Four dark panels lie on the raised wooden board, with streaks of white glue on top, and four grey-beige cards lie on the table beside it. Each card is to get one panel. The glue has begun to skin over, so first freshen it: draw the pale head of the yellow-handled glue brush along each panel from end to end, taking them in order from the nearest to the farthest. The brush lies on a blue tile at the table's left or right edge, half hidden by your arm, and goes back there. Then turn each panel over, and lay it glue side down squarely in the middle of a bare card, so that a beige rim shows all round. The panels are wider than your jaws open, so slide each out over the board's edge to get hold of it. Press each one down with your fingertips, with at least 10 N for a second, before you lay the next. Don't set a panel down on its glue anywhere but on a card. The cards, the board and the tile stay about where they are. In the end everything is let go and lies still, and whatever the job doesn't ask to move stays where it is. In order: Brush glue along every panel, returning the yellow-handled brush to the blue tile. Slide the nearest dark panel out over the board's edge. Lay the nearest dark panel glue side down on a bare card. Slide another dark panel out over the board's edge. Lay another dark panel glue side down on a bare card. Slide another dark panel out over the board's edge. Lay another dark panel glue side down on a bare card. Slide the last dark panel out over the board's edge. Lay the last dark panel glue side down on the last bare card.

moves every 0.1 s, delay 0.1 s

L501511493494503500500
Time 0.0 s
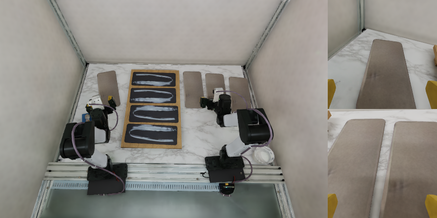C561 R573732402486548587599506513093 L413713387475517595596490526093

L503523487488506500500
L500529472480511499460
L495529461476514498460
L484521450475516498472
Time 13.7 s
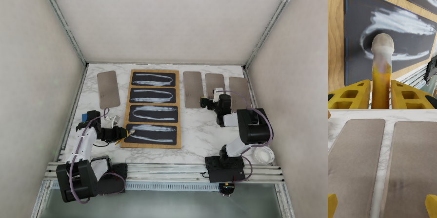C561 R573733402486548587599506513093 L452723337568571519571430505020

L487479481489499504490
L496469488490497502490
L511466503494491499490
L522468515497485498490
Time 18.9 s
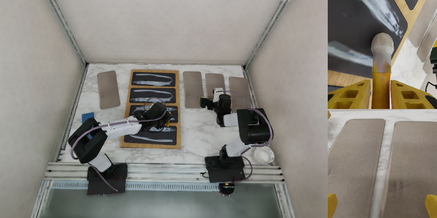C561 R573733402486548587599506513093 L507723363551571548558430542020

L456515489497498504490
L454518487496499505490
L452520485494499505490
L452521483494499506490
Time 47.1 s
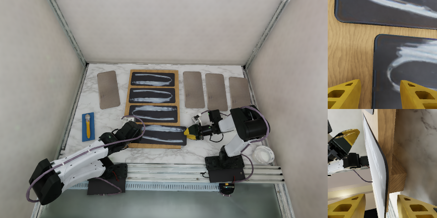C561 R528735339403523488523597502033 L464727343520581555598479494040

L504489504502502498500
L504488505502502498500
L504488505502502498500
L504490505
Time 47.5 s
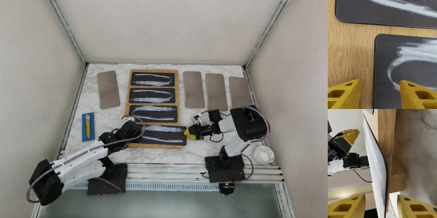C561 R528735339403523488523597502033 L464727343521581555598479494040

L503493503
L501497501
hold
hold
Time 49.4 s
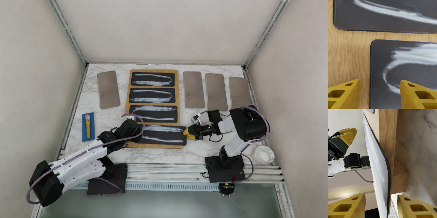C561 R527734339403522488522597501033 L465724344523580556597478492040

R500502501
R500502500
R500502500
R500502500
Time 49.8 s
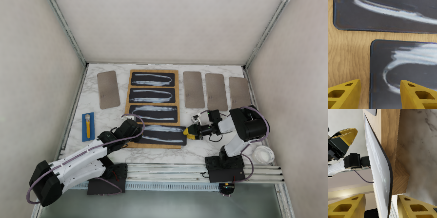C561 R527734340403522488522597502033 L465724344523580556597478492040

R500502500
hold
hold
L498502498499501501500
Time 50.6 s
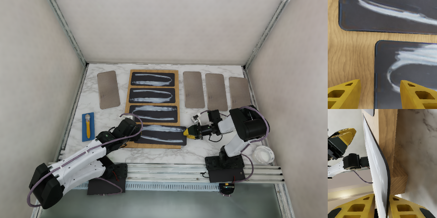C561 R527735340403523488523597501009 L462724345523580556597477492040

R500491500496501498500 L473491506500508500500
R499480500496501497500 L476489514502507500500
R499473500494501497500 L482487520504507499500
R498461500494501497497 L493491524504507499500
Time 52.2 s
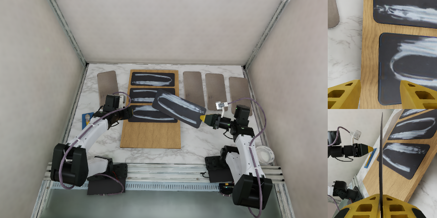C561 R547702354412520543543573554002 L450722372521581556597477496040

R546487521544522473499 L513515513503499500500
R548482522544524468499 L508513510503499500500
R551481524544526464499 L505512508
R553484524540528460499 L503510504
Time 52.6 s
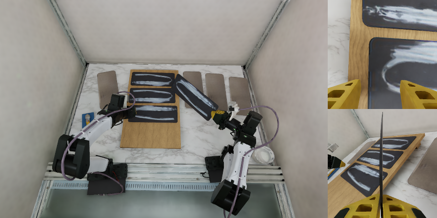C561 R562700361431516571571535561002 L454725375521580556597477496040

R555485524536529458499 L502511501500500500500
R556488523529530454499 L501511498
R559489523524531451499 L501512498
R560487521521533448499 L502511498
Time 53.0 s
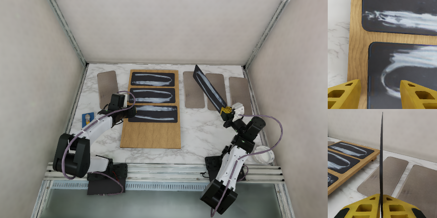C561 R577699368458513590589490544002 L454725376521579557597477496040

R561485520519534447499 L503511497
R559483519518533446499 L502511497
R556479518517531445499 L501510497
R557479518514527443499 L501508498
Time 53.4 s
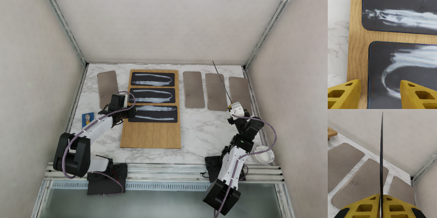C561 R592700374489513599582446517002 L454726376521580557597477496040

R558476518512524441499 L502503500
R560473519508519439499
R560470520505516437499
R559470518504514439499
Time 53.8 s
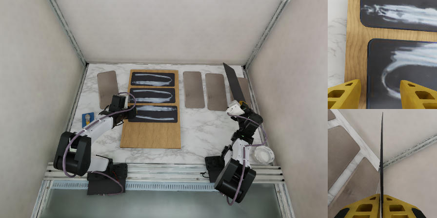C561 R607705380510516598551415509002 L454727376521580556597477495040

R556466520504511441499
R548465517507509450499
R542469515508508459499
R526480509507505472499
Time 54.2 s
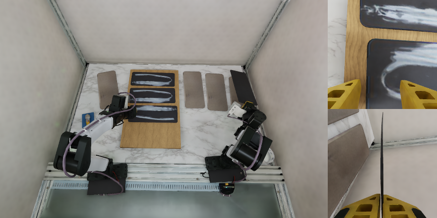C561 R620713384522521595515403518002 L454727376521580557597477496040

R516489505506503483499
R510489503506502490499
R506493501504501494499
R506490500504502495499
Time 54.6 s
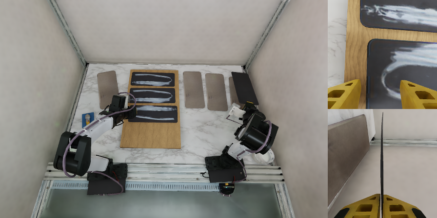C561 R622716386524520595504402520002 L454727376521580557597477496040

R507487500505502495499
R507486500505502495499
R507486500505502495499
R507486500505502495499
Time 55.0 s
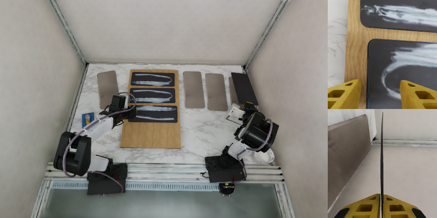C561 R622717386524520595504402520002 L454727376521580557597477496040

R507486500505502495499
R506488500504502496499
R505492499502502497499
R503495500
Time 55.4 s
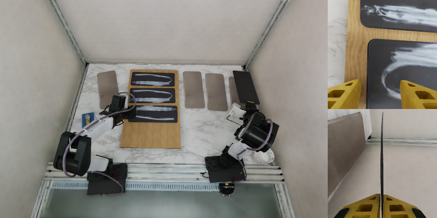C561 R623715386525517595502401517002 L454727376521580557597477496040

R503496500
R502496500
R502496500
R502497500
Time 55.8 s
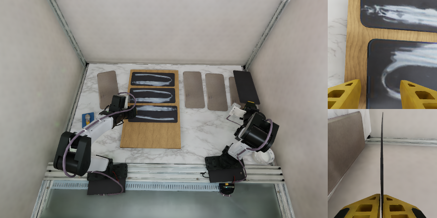C561 R623714386526516595501401517002 L454727376521580557597477496040

R501498500
hold
hold
hold
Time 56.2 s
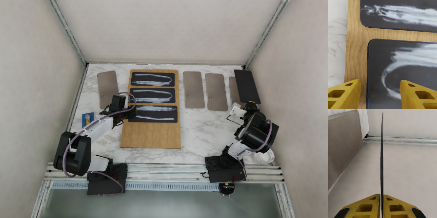C561 R623713386526515595500401516002 L454727376521580557597477496040

R500502501
R500502501
R500503500
R500504500499499499499
R500508500
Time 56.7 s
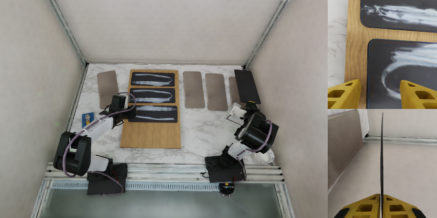C561 R623713386527515595500401516002 L454727376521580557597477496040

R500511499498499498499
R500516499
R500515499499499498499
R499518499498499498499
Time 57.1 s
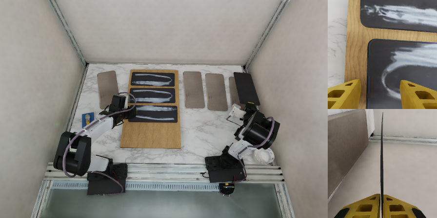C561 R624718386527519594500402520002 L454727376521580557597477496040

R498517499498499498499
R498514499
R498512500500499499499
R497506501
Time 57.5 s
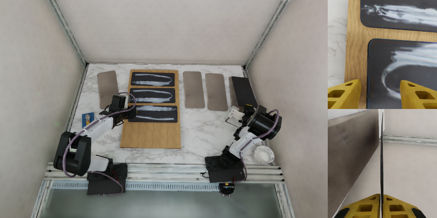C561 R625725386526524594501403524002 L454727376521580556597477496040

R497501501502499499499
R497499501
R497499501
R497500500
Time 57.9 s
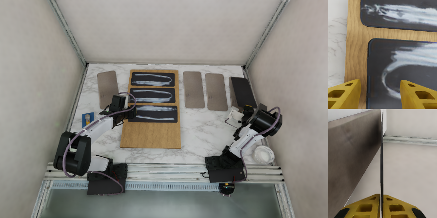C561 R625726386526524594501403524002 L454727376521580556597477496040

R497500500
R497500500
R497500500
R497500500
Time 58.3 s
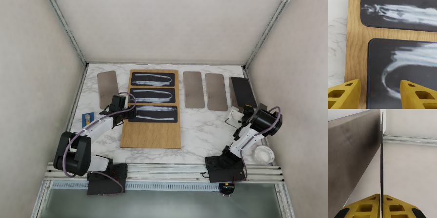C561 R625726386526523594501403524002 L454727376521580556597477496040

R497500500
R497500499
R498501499
R498502499
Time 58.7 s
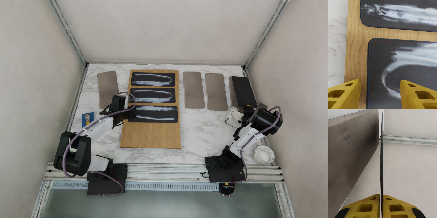C561 R625725386527522594500403522002 L454727376521580556597477496040

R499502499
R499502499
hold
hold
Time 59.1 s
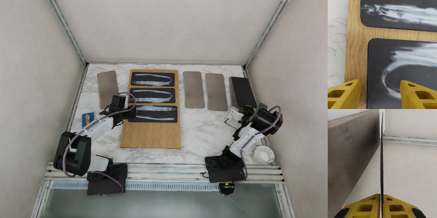C561 R624726386526522594500403523002 L454727376521580556597477496040

hold
R498499501
R497498501
R497498501500499501499
R497498501
R498498501
R499499501
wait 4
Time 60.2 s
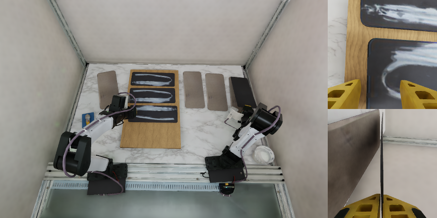C561 R624726386526522594500403523002 L454727376521580556597477496040

hold
hold
hold
hold
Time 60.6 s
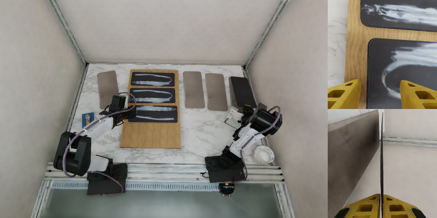C561 R624726386526522594501403523002 L454727376521580556597477496040

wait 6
R501500500
R501500501500500499499
R501502501499500499499
R501504501498499499499
R502506502497499499499
R502507502497499499499
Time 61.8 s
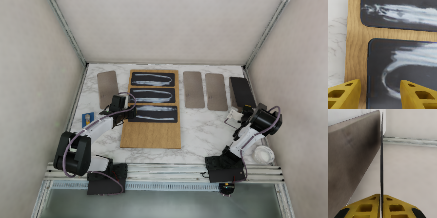C561 R624726386525523594501403524002 L454727376521580556597477496040

R502507502497499499540
R501506502496499499540
R500511501493499500528
R499514499491498501505
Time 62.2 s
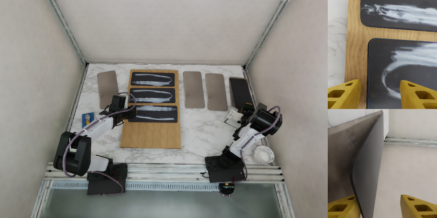C561 R624728386525526593503403526041 L454727376521580556597477496040

R497520496485497501500
R496527494479496502500
R496528493473494502500
R495531492469493502500
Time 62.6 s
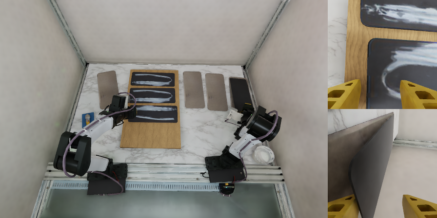C561 R623730386523536591503407536044 L454727376521580556597477496040

R496528494470493502500
R496526494473494501500
R497521495480496501500
R499512497487497500500
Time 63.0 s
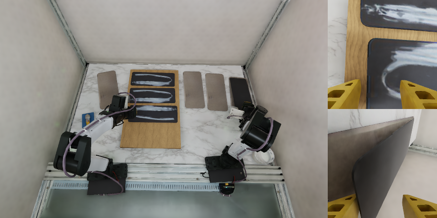C561 R624733387519554582500416555044 L454727376521580556597477496040

R500507498492498499500
R501503500496498498500
R501501500497498498500
R501500501498498498500
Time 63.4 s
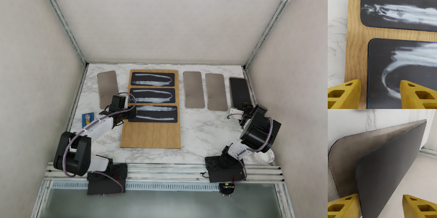C561 R623735386517560578501420561044 L454727376521580556597477496040

hold
R502499502
R501498502
hold
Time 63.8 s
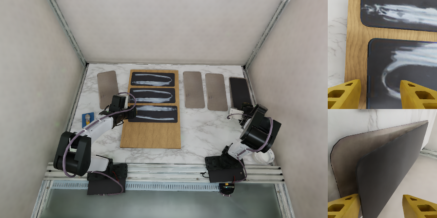C561 R623736386517561578500421561044 L454728376521580556597477496040

hold
hold
hold
hold
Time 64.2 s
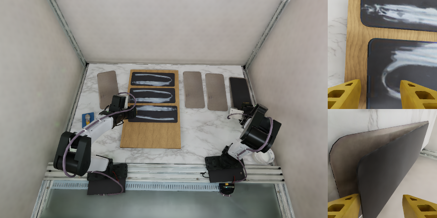C561 R623736386517561577498422562044 L454728376521580556597477496040

hold
R500501499498500501500
R499504497496500501500
R498506493493500501500
R497508488490500501500
R497508481486501502500
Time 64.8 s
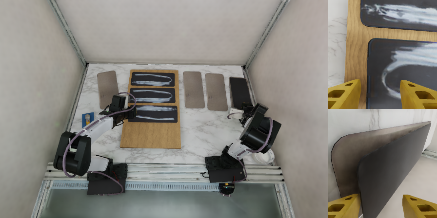C561 R623736386517564575499424565044 L454728376521580556597477496040

R496509474484501503500
R493511467478502506500
R489515460473504509500
R489513459464505510500
